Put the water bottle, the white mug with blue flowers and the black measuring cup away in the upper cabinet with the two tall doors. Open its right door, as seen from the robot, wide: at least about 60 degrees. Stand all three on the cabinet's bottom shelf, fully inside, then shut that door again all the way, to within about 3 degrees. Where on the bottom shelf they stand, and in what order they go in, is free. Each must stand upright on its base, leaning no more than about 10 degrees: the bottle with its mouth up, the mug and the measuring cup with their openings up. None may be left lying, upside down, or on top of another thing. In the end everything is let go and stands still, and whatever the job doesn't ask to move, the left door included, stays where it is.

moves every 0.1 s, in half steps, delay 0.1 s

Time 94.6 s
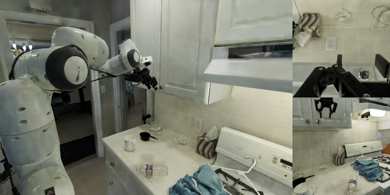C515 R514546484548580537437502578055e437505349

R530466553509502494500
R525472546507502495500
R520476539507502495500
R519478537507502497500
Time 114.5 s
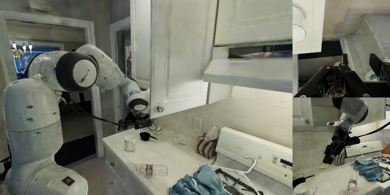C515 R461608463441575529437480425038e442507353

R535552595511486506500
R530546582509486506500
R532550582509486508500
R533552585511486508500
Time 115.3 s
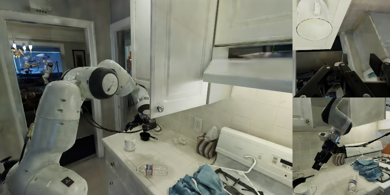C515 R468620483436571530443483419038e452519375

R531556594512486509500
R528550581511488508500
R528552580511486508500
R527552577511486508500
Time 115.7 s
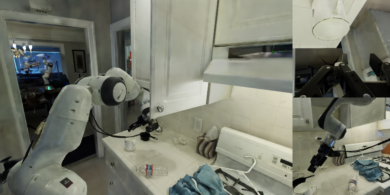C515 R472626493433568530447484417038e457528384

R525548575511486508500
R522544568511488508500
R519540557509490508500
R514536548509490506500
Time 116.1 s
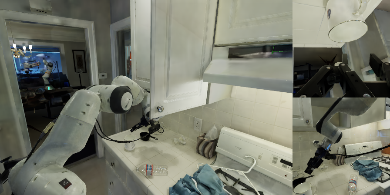C515 R475631502431566530450485415038e462537390

R512530541507490506500
R509526537507490506500
R508524532505492505500
R506526530505492505500
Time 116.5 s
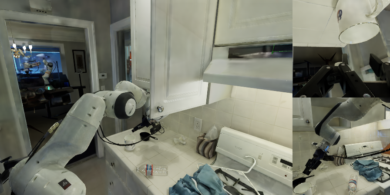C515 R477633506429564529452487414038e465544394

R504526528505492505500
R505526526505494505500
R504524519503494505500
R501520515504494503500
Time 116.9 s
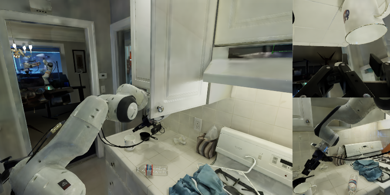C515 R478634509429563530453488413038e466548395

R498518510502494502500
R496516507502496502500
R497516505501496504500
R497516505
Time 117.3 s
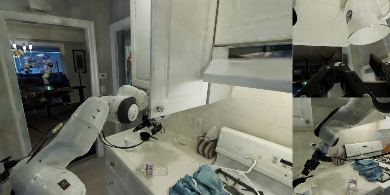C515 R479635510428563530453488412038e467550396

R497516505
R499512506
R499506504
hold
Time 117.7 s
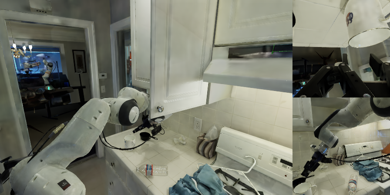C515 R478637511427562529454487412038e468552397

R500494500
R500494500
R500496498
hold
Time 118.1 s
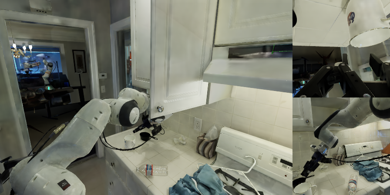C515 R478637511427562529455487412038e468553397

R499500496
R499500496
R498500498
R498500498
R498500498
R499500496
R499500496
R498500498
R498500498
R498500498
R498500498
R492510500
R485520503
R474540509
R466558515
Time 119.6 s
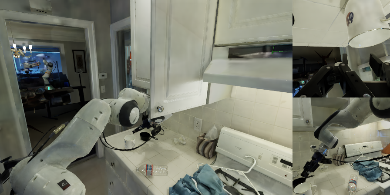C515 R477638511426561528455487411038e468553398

R460572524
R457582528
R464574527
R472564525
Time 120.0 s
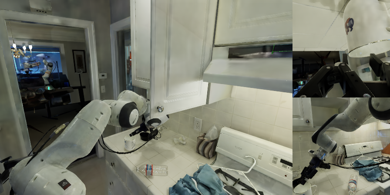C515 R471646512425561527456486411038e467555399

R487542522
R500524518503502495500
R507512516503502495462
R509508516503502495462
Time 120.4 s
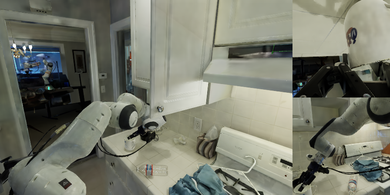C515 R467652513425561527456486411036e466558401

R509506516501502494466
R507506514501502496475
R505506513501502496484
R504506511500502498490
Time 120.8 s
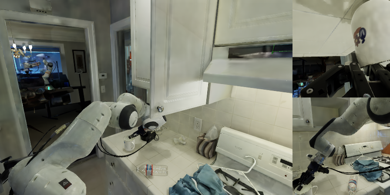C515 R468652513426561528456487411010e466558401

R502506509500500498490
R503506507500500498490
R503506505
R502506502
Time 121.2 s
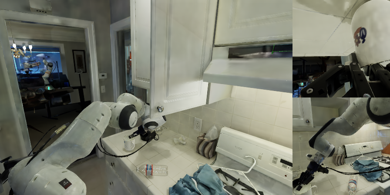C515 R468652515427562529455488411009e465558401

R502506500
R502506500
R502490498
R502474498
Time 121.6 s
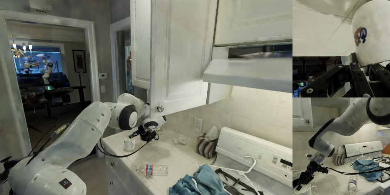C515 R468652515427562529455489411009e465559401

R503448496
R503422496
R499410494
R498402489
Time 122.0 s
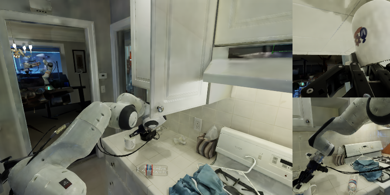C515 R469650516428562530455490411009e465558401

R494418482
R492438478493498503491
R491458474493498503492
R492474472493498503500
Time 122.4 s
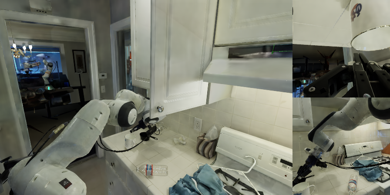C515 R470641518428562531454491412001e465555400

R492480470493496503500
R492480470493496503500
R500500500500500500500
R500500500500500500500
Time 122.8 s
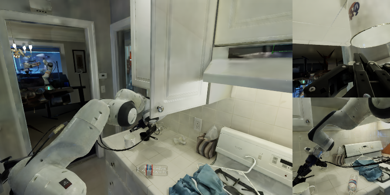C515 R469640517427562530454489412001e465554400

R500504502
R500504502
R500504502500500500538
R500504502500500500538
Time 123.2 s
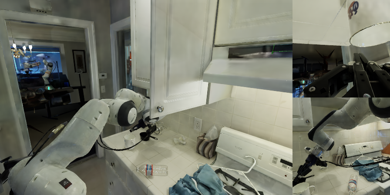C515 R469640517427562530454489412002e465554400

R500504502500500500534
R500504502502500500526
R499502504502500500517
R502504502502502500509
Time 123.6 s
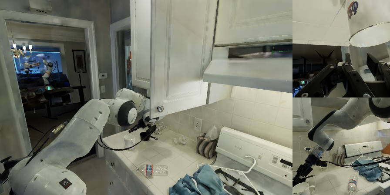C515 R469640517427562529455489411033e465554399

R504504503
R504504503
R502502502
hold
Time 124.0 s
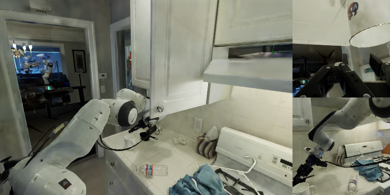C515 R469640517427562530454489412038e465554399

hold
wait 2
R500510502500498500500
R500518502498498498500
R499536504497498495500
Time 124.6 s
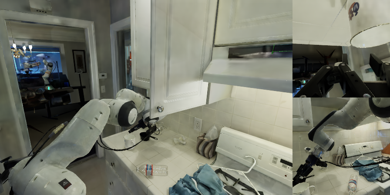C515 R469641517428562530454489412038e465554399

R499548506495498495500
R498544508497498495500
R500542510497498495500
R501536513497498493500
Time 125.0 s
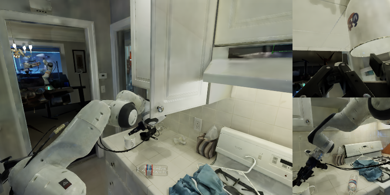C515 R469646516428563529454488412038e465556400

R503530515497496493500
R505526515499496494500
R505522515
R505522515499498496500
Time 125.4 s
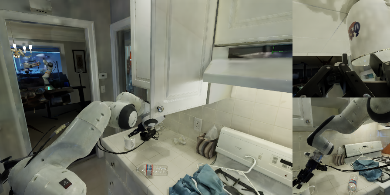C515 R468650516429565528454488412038e465558401

R505524515
R505526515497498495500
R505522515
R503516515
